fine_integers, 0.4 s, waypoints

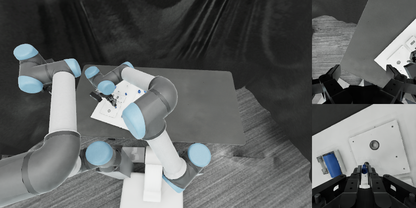R 352 258 61, -18 -23 -96, 58 76 -29, 11. L 320 500 274, 0 0 -100, 42 -91 0, 85. Camera -164 -27 1056, 46 0 -89, 2 -100 1
35206,25760,6082,-9743,-28569,4265,1123,32026,50004,27364,-30679,-6737,-51,8494

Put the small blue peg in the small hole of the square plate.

35178,25880,5382,-9699,-28577,4258,0,32033,50021,27371,-30673,-6756,-52,8494
